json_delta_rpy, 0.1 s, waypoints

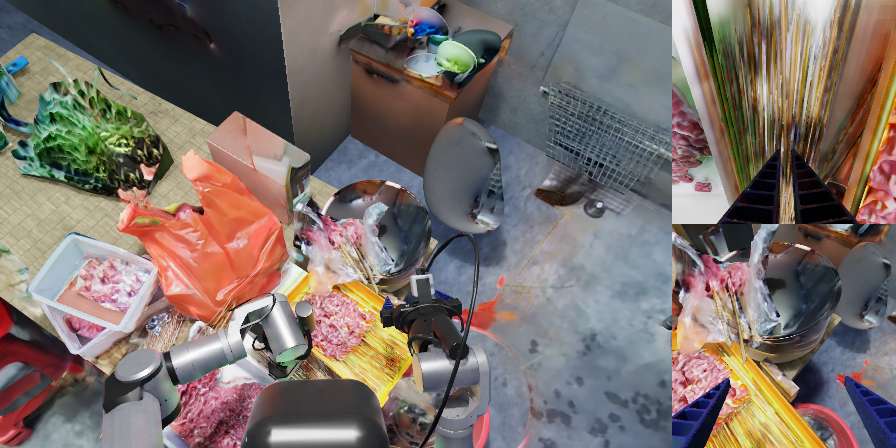R 433 -224 224, 78 11 -62, 13 -99 -1, 103. L 331 43 51, 0 0 -100, 78 -62 0, 12. Camera 6 -47 1313, 49 -1 -87, -4 -100 -1

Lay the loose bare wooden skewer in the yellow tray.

{"left": {"position": {"x": -0.4, "y": 0.1, "z": -6.6}, "grip": 0.13}}
